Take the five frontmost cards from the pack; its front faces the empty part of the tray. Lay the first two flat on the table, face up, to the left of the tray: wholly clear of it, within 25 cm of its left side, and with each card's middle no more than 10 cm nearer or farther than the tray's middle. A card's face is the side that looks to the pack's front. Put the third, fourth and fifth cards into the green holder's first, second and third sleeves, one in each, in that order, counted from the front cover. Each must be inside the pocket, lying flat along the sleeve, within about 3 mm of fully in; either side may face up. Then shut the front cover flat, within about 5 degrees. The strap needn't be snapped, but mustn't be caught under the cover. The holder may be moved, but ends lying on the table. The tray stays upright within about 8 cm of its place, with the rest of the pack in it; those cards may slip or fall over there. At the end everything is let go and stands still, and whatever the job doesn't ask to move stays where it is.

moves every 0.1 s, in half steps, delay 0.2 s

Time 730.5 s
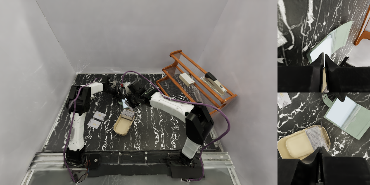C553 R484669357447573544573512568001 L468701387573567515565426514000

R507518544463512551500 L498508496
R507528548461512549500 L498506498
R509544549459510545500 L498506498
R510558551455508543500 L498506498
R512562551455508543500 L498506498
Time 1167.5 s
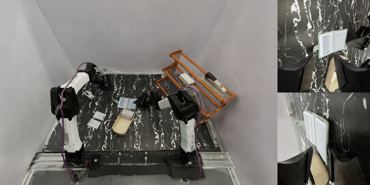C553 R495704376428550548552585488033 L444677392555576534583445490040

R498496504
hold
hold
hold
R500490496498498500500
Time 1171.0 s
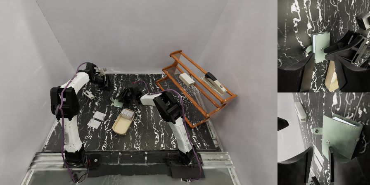C553 R460697382427550547551585489033 L444677392555576534583445490040

R516518505
R514516505
R514516505
R515514507
R513512507
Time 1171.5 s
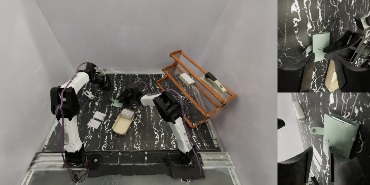C553 R461698381427550547552585489033 L444677392555576534583445490040

R513512507
R512514505
R508512501
R508512499
R506512500
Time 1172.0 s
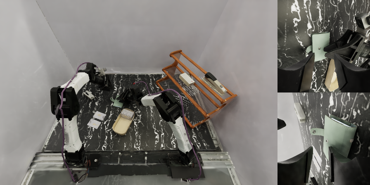C553 R461698382427548548550586490033 L444677392555576534583445490040

R506512500
R506512500
R506512500
R506512500
R506512498
R506510500
R504510500
R504510500
R504510498
R504510498
R504510500
R504510500
R504510498
R504508498
R504508498
R504508500
R504508498
R504508498
R504508500
R506502498496500496500
R506494496496500494500
R506478498496500496500
R506462498496500496500
R504450498
R502438500500500500500
R498436500
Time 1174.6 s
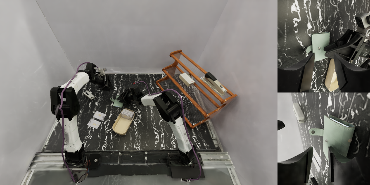C553 R462699382428551548552585489032 L444677392555576534583445490040

R494438500504498506500
R498438496504498504500
R503436492504498502500
R523428482502498494500
R538420475501498490500
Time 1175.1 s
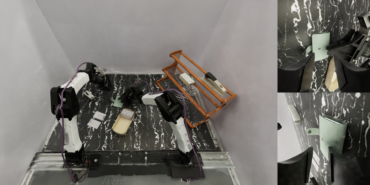C553 R465699382432556547556581484032 L444677392555576534583445490040

R552396466503498488511
R550360468508498493510
R511340485519494509512
R480348499523492520505
R476356502524492522500
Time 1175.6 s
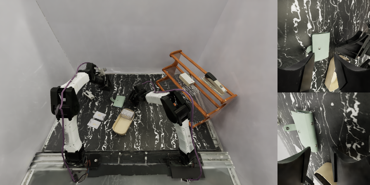C553 R481700376449575543572565473043 L444677392555576534583445490040

R488362497521492519500
R492354499521494521500
R478348506526494526500
R463360511528492530500
R460372507526490528500
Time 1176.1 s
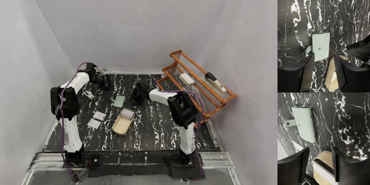C553 R488692373454578543576559472047 L444677392555576534583445490040

R456386507524490526500
R454386507524490528500
R451382513526492530500
R449378516526492534500
R447376516526492534500
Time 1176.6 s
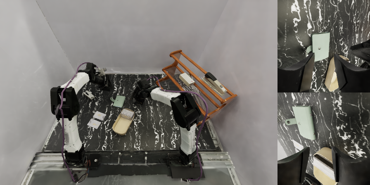C553 R490690372456579542577557472047 L444677392555576534583445490040

R445376516528492534500
R447382518526492532500
R453400519524494530500
R459426519520494525500
R467454518513496517500
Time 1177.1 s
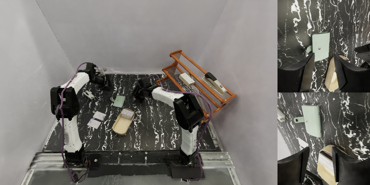C553 R489683373452575546574562476047 L444677392555576534583445490040

R475474514511498511500
R483484511508498505500
R491494509
R496500504
R500504504
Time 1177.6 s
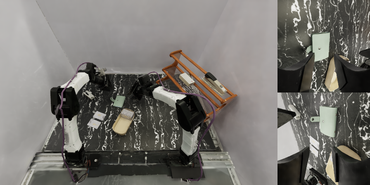C553 R485675375444567550568571482047 L444677392555576534583445490040

R502508502
R504512500
R504512500
R504512500
R504512500
R504510500
R502510498
R502510498
R502510498
R502510498
R502510498
R502508498
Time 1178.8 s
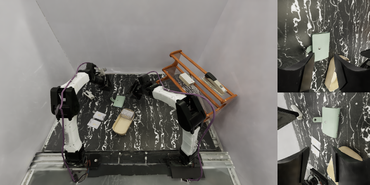C553 R484674376444566550568571483047 L444677392555576534583445490040

R502504498
R502504498
R502502498
hold
hold
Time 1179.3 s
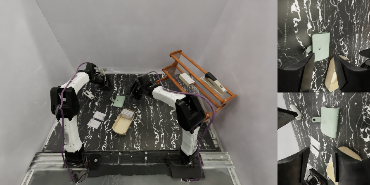C553 R484675376444566550568571483047 L444677392555576534583445490040

hold
hold
hold
hold
hold
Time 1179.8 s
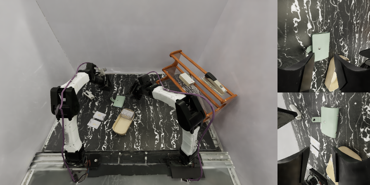C553 R484675376444566550568571483047 L444677392555576534583445490040

done
